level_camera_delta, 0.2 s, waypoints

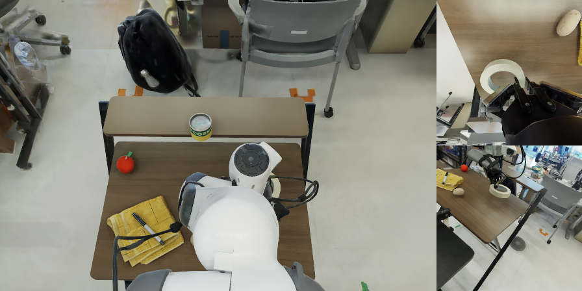R 67 933 415, 2 97 25, -100 1 2, 21. Camera 1034, -1 86 51, 100 1 0

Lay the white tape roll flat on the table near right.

R496517454503502501479
